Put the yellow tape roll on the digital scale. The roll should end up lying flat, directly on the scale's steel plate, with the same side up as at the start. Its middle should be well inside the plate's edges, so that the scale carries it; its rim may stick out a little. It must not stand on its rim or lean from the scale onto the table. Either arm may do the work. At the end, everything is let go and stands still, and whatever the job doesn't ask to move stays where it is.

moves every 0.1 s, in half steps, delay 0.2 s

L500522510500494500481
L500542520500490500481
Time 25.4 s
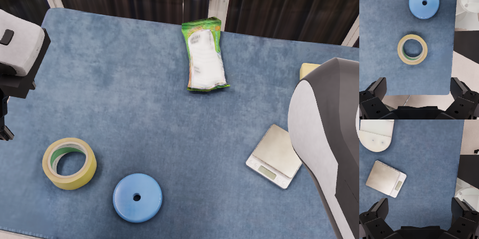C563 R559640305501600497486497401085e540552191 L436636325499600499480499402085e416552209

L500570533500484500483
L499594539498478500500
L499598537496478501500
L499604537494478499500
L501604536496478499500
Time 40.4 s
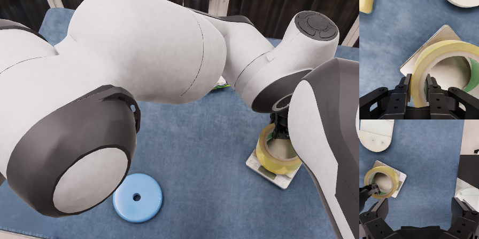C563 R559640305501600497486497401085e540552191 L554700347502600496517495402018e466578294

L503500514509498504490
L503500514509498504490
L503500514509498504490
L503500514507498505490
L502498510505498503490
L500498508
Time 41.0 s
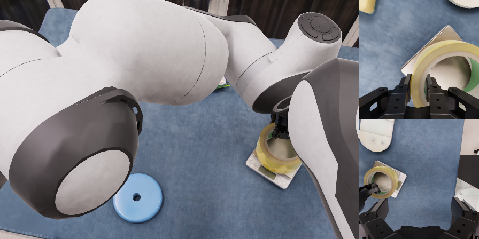C563 R559640305501600497486497401085e540552191 L554700348501600498518498402018e467579294

hold
hold
hold
L498498498
L498498498
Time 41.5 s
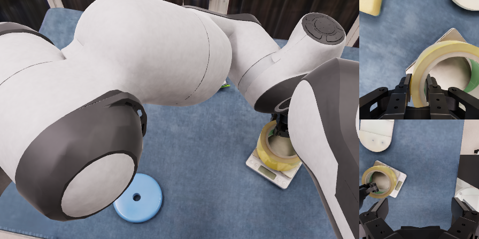C563 R559640305501600497486497401085e540552191 L555700349500600500519500402018e468579293

L498498498
L497498496
L497498496
L497498496
L497498496
L497498496500500500540
L498498498500500500540
L498498498500500500540
L498498498500500500538
L500494498500500500527
L500492498500500500515
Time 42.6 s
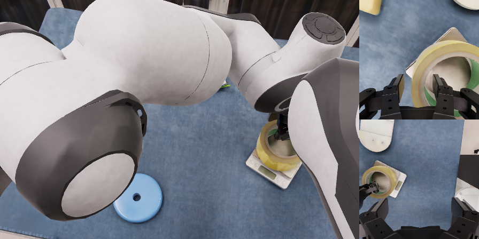C563 R559640305501600497486497401085e540552191 L555700349500600500519500402051e468579293

L500466498
L500438498
L499398496
L499368494
L498362490
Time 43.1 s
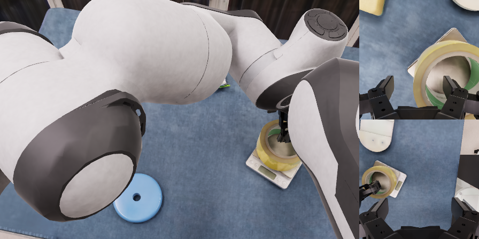C563 R559640305501600497486497401085e540552191 L555696350499600500519500402066e467577292

L497370486
L497414482495500497500
L497456482493502495500
L499490482493502495500
L499506484493502495500
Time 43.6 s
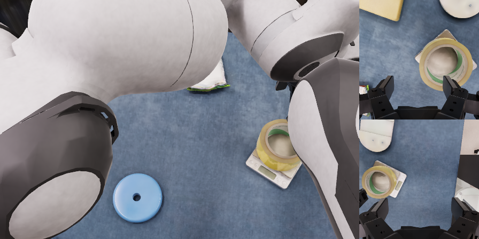C563 R559640305501600497486497401085e540552191 L555675351498600503519503402066e463570287

L499508484493502495500
L499508484493502495500
L500506488493504495500
L500502492497504496500
hold
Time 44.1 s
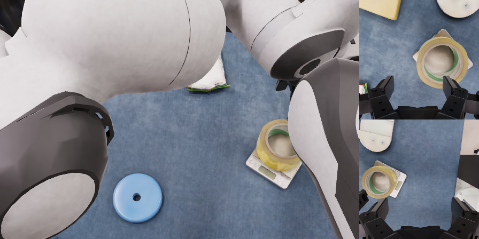C563 R559640305501600497486497401085e540552191 L554675350498600501520501402066e462569287

L502498500
L502496500
L500496500
L500496500
L498496500
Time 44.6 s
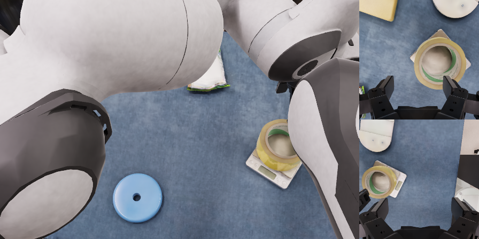C563 R559640305501600497486497401085e540552191 L555675349500600500518500402066e462569287

L498496498
L498496498
hold
hold
hold
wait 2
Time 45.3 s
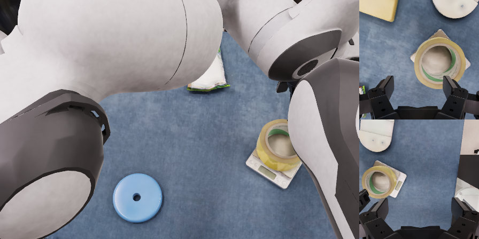C563 R559640305501600497486497401085e540552191 L555675349500600500518500402066e462569287

hold
hold
hold
hold
hold
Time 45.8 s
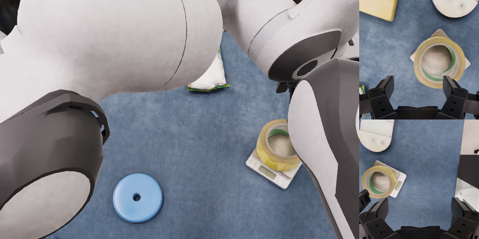C563 R559640305501600497486497401085e540552191 L555675349500600500518500402066e462568287

hold
hold
hold
hold
hold
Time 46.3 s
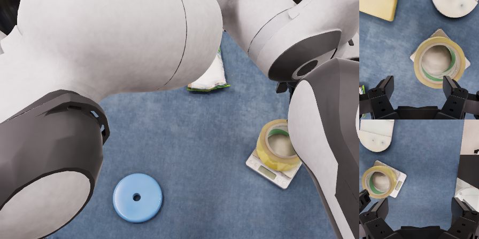C563 R559640305501600497486497401085e540552191 L555675349500600500518500402066e462568287

hold
hold
hold
hold
hold
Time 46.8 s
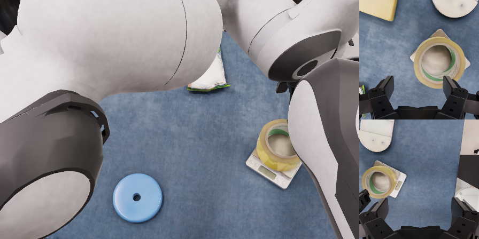C563 R559640305501600497486497401085e540552191 L555675349500600500518500402066e462568287

done
